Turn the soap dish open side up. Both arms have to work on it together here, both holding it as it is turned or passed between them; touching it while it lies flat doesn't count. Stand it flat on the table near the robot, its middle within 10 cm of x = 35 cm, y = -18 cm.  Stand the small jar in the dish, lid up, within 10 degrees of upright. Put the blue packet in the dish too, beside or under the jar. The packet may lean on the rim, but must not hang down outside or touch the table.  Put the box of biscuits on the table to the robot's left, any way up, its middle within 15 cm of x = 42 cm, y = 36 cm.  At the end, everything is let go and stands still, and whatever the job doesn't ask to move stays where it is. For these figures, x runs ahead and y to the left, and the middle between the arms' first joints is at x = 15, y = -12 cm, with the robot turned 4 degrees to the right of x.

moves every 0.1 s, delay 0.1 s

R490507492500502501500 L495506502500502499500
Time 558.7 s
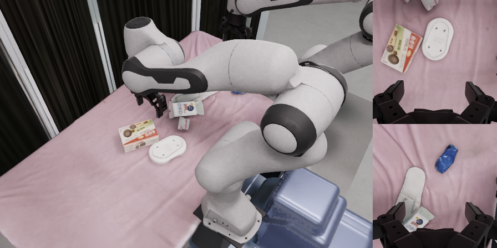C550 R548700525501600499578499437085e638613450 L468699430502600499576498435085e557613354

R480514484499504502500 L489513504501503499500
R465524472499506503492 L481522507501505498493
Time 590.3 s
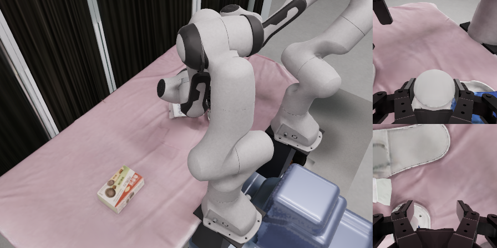C550 R543743516504599487594500535062e644622510 L538752490574559532540500408051e519615413

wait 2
L500510500
L500521500
L500522500
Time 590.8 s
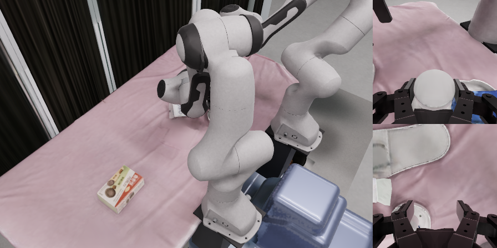C550 R543743516504599487594500534062e644622510 L538755489574559532540500408051e518616415

L500513501
L500503501
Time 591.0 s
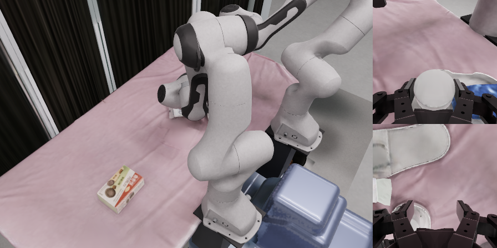C550 R543743516504599487594500534062e644622510 L538759489574559532540500408051e517618419

L500502500
L501502499
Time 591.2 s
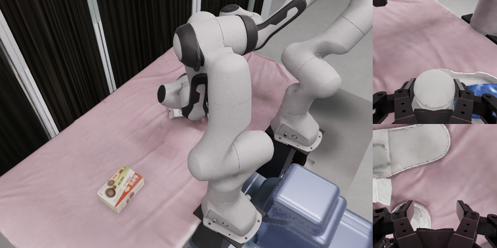C550 R543743516504599487594500534062e644622510 L538760490574559532540500408051e517618419

hold
hold
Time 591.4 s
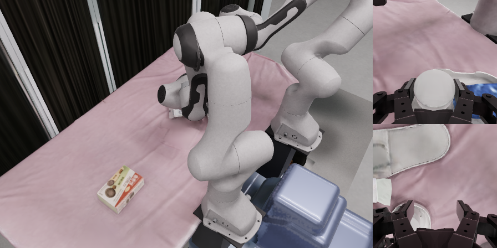C550 R543743516504599487594500534062e644622510 L538760490574559532540500408051e517618419

hold
L500501500500500500515
L500501500500500500515
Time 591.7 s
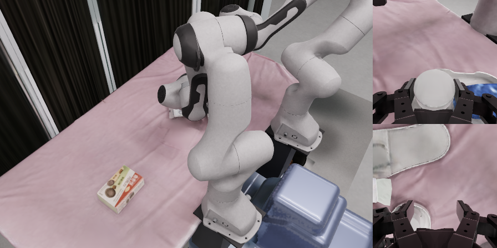C550 R543743516504599487594500534062e644622510 L538760490574559532540500408051e517619419

L492486496500500500518
L484472493500500500513
